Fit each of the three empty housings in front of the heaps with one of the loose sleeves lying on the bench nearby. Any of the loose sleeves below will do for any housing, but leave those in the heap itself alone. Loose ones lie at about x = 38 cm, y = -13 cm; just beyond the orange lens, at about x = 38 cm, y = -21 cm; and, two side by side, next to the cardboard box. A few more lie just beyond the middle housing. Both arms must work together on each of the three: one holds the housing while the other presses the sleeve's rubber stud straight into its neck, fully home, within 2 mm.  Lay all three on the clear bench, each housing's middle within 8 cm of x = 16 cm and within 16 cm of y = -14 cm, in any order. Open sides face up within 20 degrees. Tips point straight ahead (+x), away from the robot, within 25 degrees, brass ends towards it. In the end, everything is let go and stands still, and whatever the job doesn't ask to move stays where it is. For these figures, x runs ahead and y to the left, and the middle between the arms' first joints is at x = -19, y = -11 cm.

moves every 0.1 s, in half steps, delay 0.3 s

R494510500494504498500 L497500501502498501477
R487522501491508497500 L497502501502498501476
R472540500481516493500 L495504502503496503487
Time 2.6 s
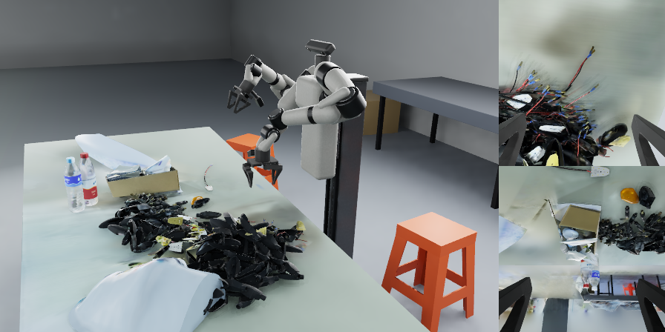C520 R483625763445581481534501406089e552619831 L516672661499600501593501536089e585586628

R465552497474520490500 L492508504507492505500
R461558501470522489500 L488510504509490505500e495494502
R461556501470522489500e517544489 L485512505511488506500e493492502
R460558500470524489500e513546488 L478508502510488508500
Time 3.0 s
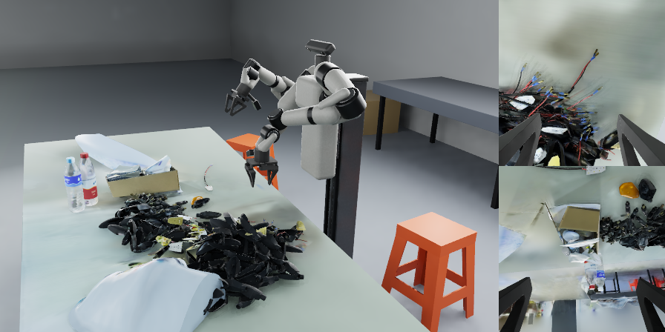C520 R478630763446581477527491404089e553622831 L514672662497600502593502538064e585586628

R458550497469524493500 L470506506511488511500
R456548498469524493500 L479514509514488509500
R460556498469522491500 L485518512514488507500
R459556502469524491500 L483514506512488509500e496504500
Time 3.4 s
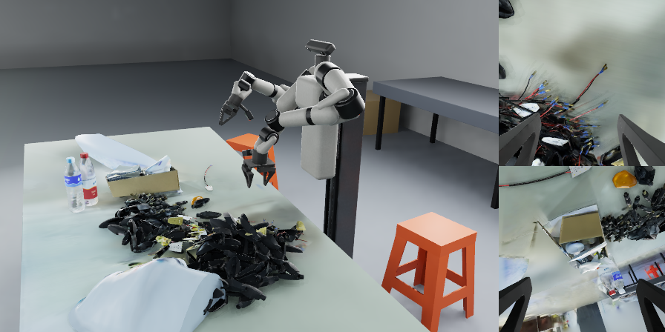C520 R469642763448579468509468406089e556629829 L510673663490599508589505546064e584587627

R457558505470524489500e505534487 L482514504512486509500e496500500
R461554502470524489460e500536483 L479510505512486509500
R457540501469526493460 L473508509511488511500
R462524499473530492460 L476512508512488509500
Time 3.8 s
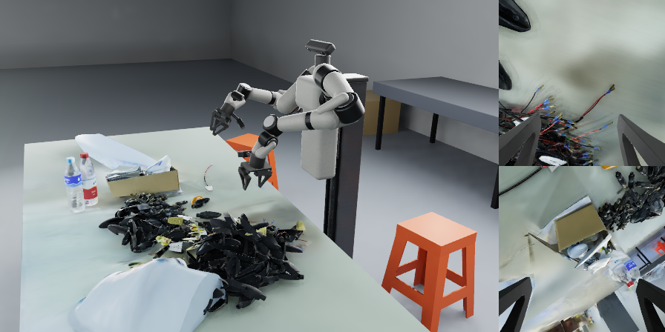C520 R460652762447575460492449415089e557633828 L506676664483597516584506554064e583590627

R477524493475530486465 L481516510514488507500
R483512487477528487481 L478512507514486509500
R490512481477526487494e506532479 L478514507514486509500
R490510481477528487500e507536475 L478514507512488509500
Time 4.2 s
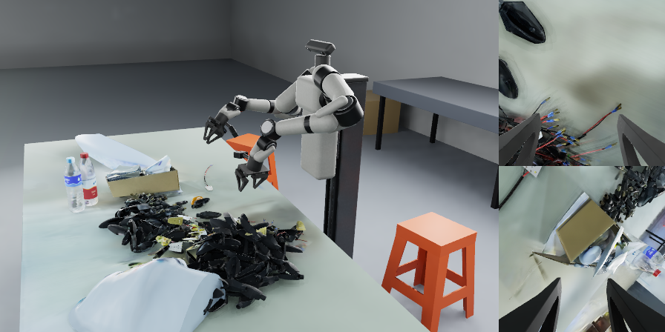C520 R453661762445570456471434431031e557638826 L501678666474594521578508562064e583593626

R488508485477530487500 L478514509512488509500e493512502
R486506486476530489500 L478512509512486509500e490512503
R487510484477528487500 L478514509511484506500
R487510484477528487500 L472512511509484505500
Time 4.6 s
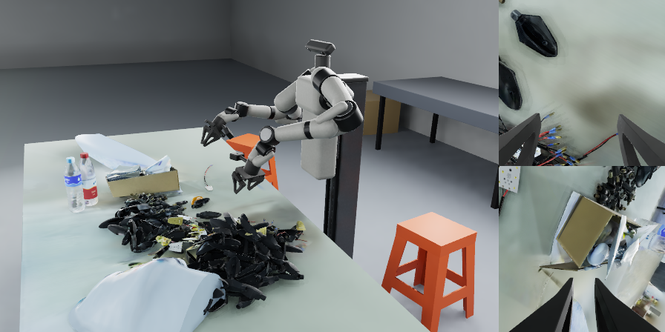C520 R450664759442569456452428450018e557643823 L496680667465590526572508569064e582597626

R487506484478528490500 L471514510507482503500
R488506485478528490500 L470514512504482500500
R487506484476530489500 L469516510503482499500
R487506484477530487500e528620323 L467516513504482500500
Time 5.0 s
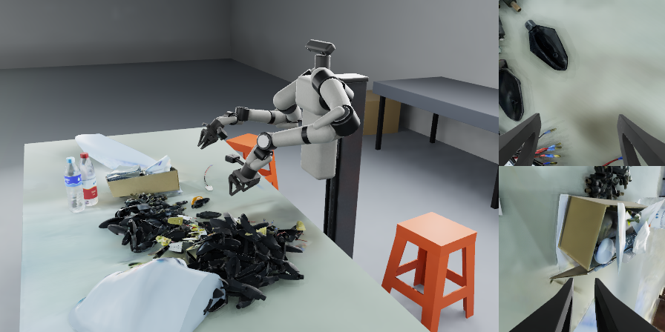C520 R446666757440567457437427474018e557648818 L491682668458587527563507577064e580601627

R487502482474532488500e530616281 L468518512505480498500
R484502479471536487500e515578316 L468518512503480497500
R483502477467536486500e499538378 L468518512503480497500
R483500483473534488500 L469516514505480498500
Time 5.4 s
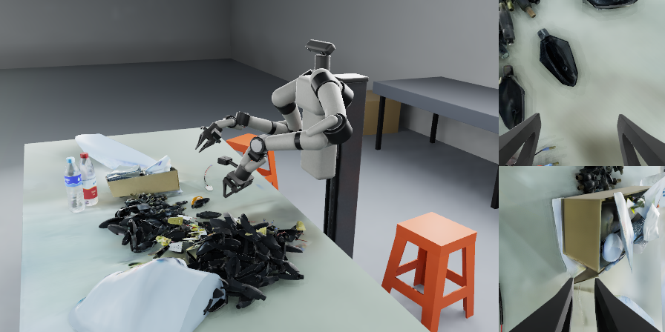C520 R444669755438567460428431496018e558660803 L484685670454586523552505585064e575609628

R485508488477532487500 L468516512504480500500
R492512469478530490500 L470516512503482499500
R496516464482534491500 L472518513503484497500
R502520449482536491500 L476514512503486497500e481542523
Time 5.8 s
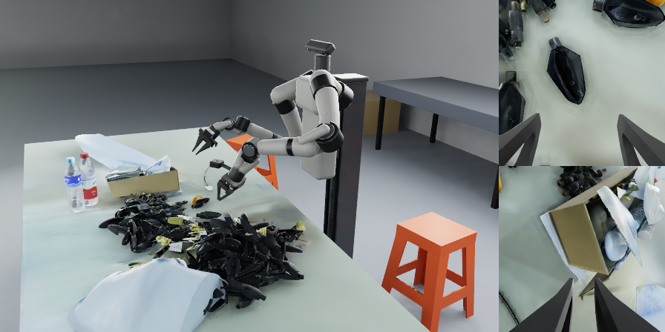C520 R441671751435566462424440527018e559669778 L477688671452586517539503592064e569617632

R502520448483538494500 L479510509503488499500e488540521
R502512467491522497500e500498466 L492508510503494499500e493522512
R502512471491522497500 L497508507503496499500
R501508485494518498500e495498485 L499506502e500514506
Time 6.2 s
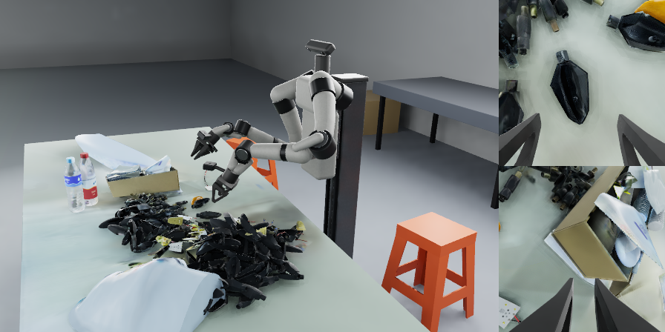C520 R440674741431565470430450552018e558670768 L471690672451586513528502596064e565624635

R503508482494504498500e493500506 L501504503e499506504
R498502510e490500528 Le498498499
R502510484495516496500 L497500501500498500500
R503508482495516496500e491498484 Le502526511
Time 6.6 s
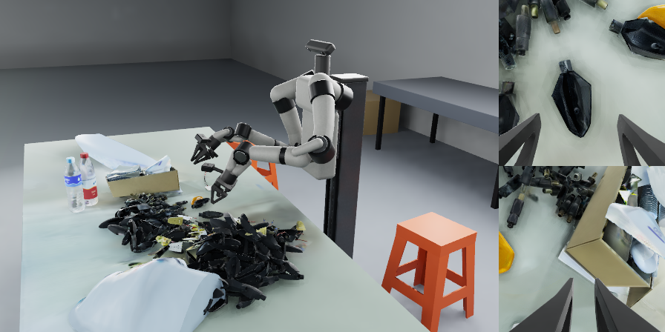C520 R441675734429565473436456563018e558670761 L470692673451586512525500597064e565628637

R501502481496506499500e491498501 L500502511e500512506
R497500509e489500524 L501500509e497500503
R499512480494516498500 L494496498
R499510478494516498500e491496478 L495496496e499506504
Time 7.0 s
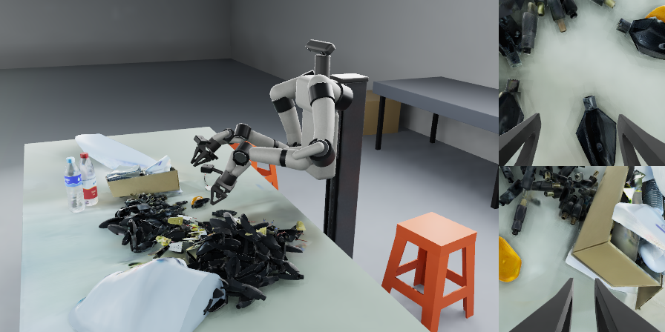C520 R441677732428566476439459568018e556669762 L470693672451587511523501597064e565631639

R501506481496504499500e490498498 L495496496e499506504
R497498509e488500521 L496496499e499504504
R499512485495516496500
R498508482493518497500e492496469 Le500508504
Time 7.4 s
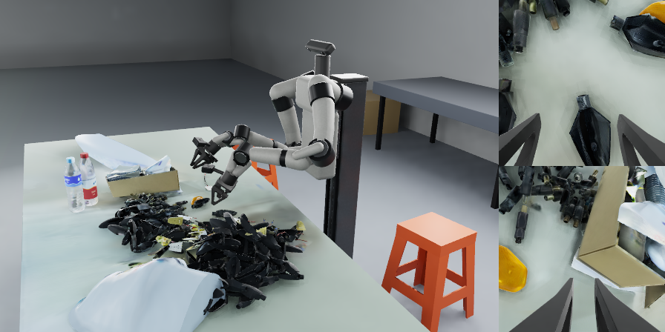C520 R441678728428566479444461573018e553669760 L470693673451586512524500597064e565632639

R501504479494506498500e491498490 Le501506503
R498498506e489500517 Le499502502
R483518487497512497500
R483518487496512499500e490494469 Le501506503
